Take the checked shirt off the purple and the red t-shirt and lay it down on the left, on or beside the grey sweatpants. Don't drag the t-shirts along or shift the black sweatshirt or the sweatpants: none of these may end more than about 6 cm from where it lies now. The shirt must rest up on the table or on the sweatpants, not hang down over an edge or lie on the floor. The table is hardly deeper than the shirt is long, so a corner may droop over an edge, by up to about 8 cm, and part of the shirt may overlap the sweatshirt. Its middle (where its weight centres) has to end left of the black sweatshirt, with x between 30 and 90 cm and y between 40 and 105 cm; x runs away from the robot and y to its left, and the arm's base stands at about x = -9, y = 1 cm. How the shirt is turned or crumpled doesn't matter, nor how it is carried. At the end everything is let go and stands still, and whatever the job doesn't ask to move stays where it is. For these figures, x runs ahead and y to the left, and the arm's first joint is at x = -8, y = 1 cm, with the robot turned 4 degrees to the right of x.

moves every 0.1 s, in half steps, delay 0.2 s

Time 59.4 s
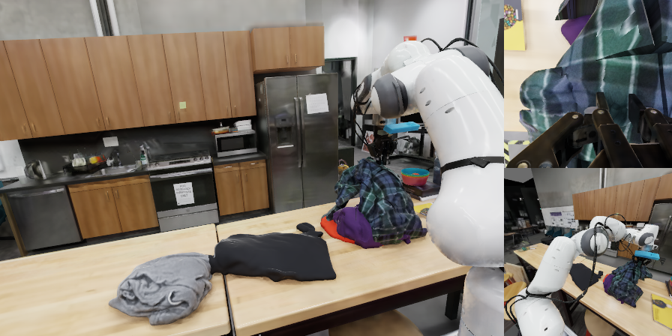C515 R634574511499600500404499473026e598498396

R471306473511502494490
R461308463516504493490
R455324457516504493490
R451340453513504493490
R458370454510504493490
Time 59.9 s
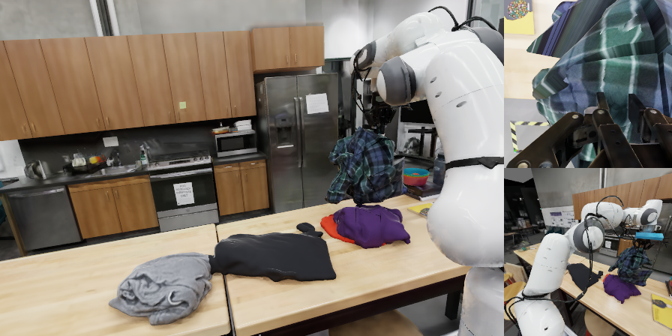C515 R627538509500600509404503473026e598490388

R469398460509504494490
R486436469506504494490
R498464475
R505482479
R506488480
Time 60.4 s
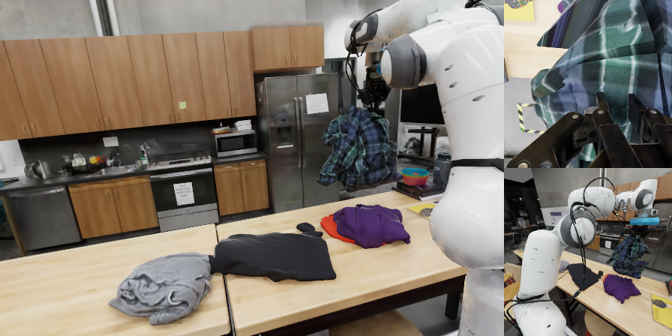C515 R621520505502599515404506474026e596483381

R506488480
R503486483
R500486486
R499490493
R500496497
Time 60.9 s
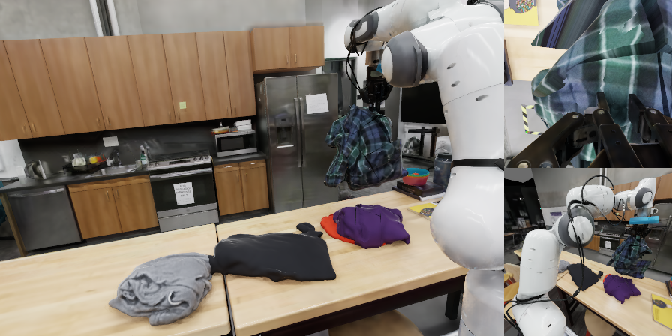C515 R621520503504599514403507475026e596483380

hold
R501504504
R500504506
R501502507
R501500507
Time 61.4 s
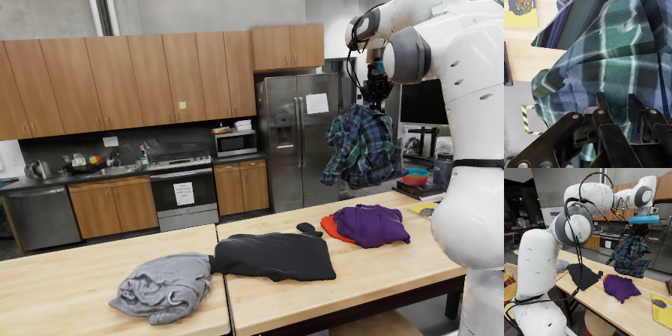C515 R621519502503599514403507475026e596481378

R501498507
R501500507
R501500507
R501500507
R501500504
R501500504
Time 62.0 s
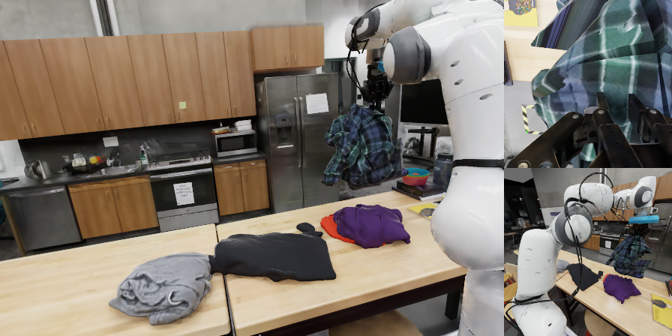C515 R621519502503599515403507475026e596481378

R501500504
hold
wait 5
R483500494
R466500488499498501490
R431500478
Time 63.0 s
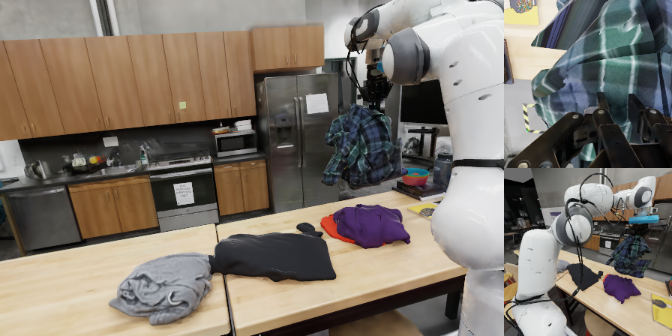C515 R621519503504599515403508475026e595482378

R403500466497498503490
R365498450496498504490
R341498437494498506490
R328498427494496508490
R324500420494496508490
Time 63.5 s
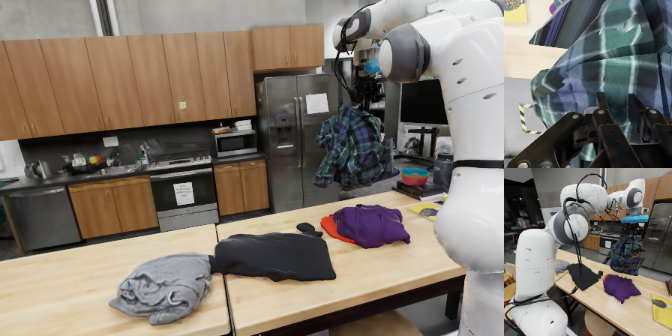C515 R607519502504599514404508474026e592480376

R327502417493496507490
R331504416493496507490
R334506416493498504490
R337506416493498504490
R337506416493498504490
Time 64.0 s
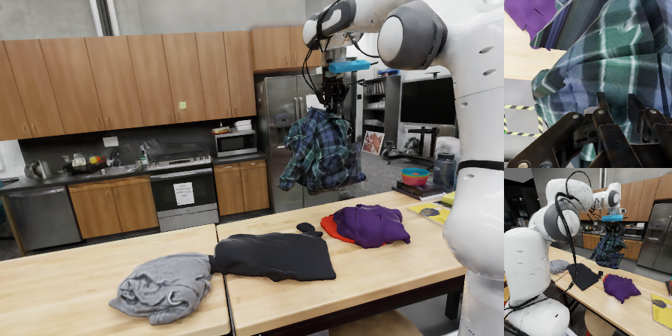C515 R570517492501599512404504472026e586476368

R338506417493496504490
R341504417493496504490
R344504417493496504490
R344504417494498506490
R343502421498498507490
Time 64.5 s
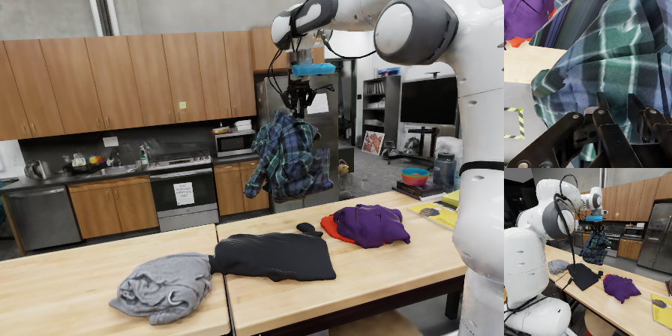C515 R540518483497599511405501470026e581476365

R341502426501498510490
R340502433506498511490
R338504437507498513490
R337508438507496513490
R337510438507496513490
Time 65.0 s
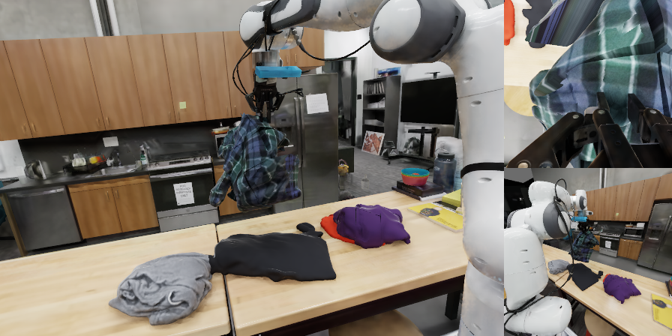C515 R505517469491599512405495468026e575476362

R335510440507498513490
R334510441507498513490
R332508445510498513490
R331518447510498513490
R332528448510498513490
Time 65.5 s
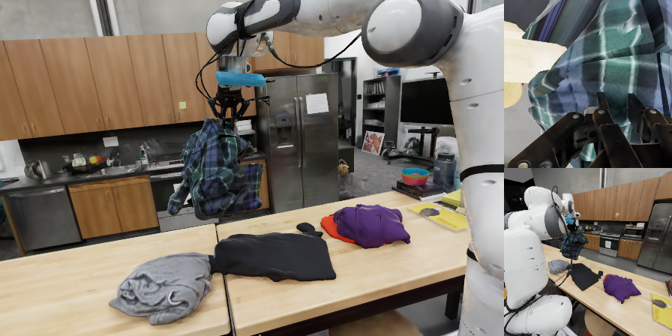C515 R476519458482597516407489466026e569478361

R337548450506498511490
R342564450503498509490
R352584454500498508490
R356598456498500507490
R373612462498500507490
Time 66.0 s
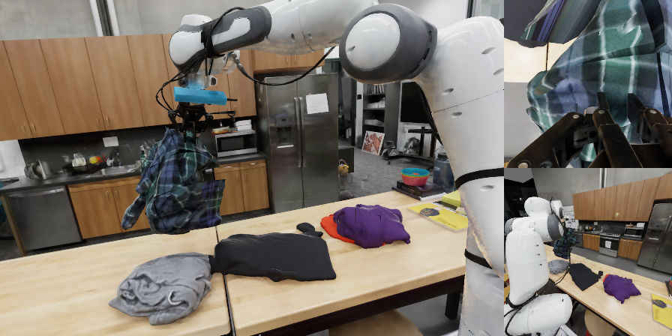C515 R446527448475595519408483464025e558484362

R385618464500500506490
R411620472499500501490
R434618478497500497490
R456618487496500496490
R472618491496500493490
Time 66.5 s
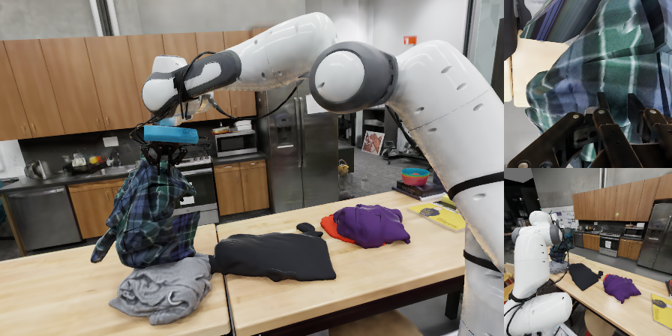C515 R425550441473595517409480464025e546494365

R483618494496500493490
R489620491494500491490
R492608491496500493490
R493598490497500494490
R494584491
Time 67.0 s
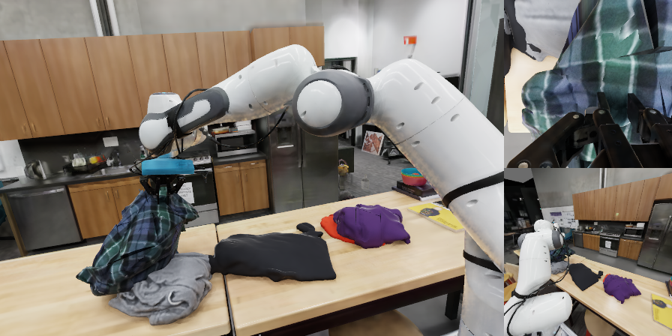C515 R421575440478597513408484465025e539503368

R496574490
R499572490499500499490
R502574487
R506572486499500496490
R506568486
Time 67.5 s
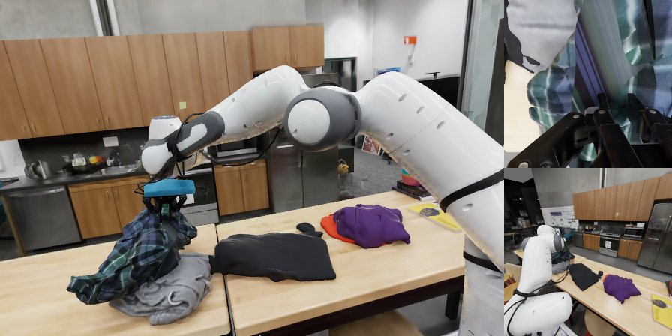C515 R420590441479597513408485465025e535509370

R506548486
R507530485
R509518483
R509514483
R509514483
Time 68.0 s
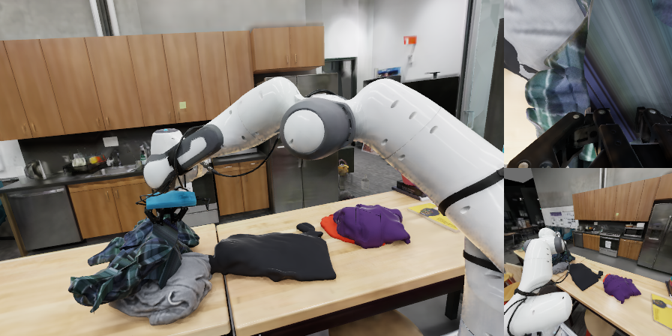C515 R419596441479597513407485465025e534511371

R509514483
R509512483
R509510483
R509508486
R510504490
